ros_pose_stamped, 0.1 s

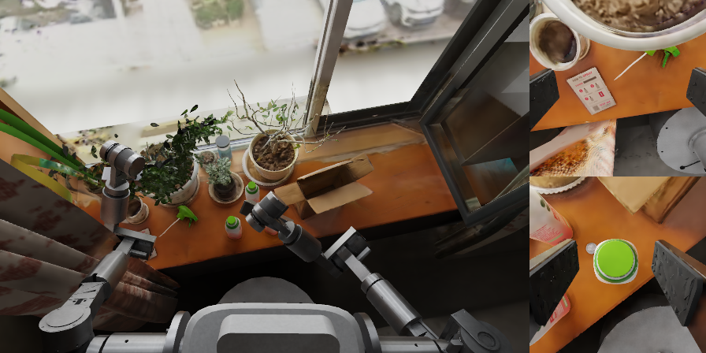R 431 -17 210, 38 -19 -91, -44 -90 0, 52. L 479 437 262, 0 2 -100, 1 -100 -2, 94. Camera 71 20 1309, 42 0 -91, 1 -100 1
right_pose: {position: {x: 0.4305, y: -0.0173, z: 0.2101}, orientation: {x: 0.951, y: -0.219, z: 0.211, w: 0.049}}
right_gripper: {position: 0.0522}
left_pose: {position: {x: 0.4786, y: 0.4373, z: 0.2622}, orientation: {x: -1.000, y: -0.005, z: -0.001, w: 0.012}}
left_gripper: {position: 0.0938}

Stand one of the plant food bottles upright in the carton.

right_pose: {position: {x: 0.4318, y: -0.0171, z: 0.2044}, orientation: {x: 0.952, y: -0.219, z: 0.211, w: 0.048}}
right_gripper: {position: 0.0516}
left_pose: {position: {x: 0.4786, y: 0.4374, z: 0.2622}, orientation: {x: -1.000, y: -0.005, z: 0.000, w: 0.012}}
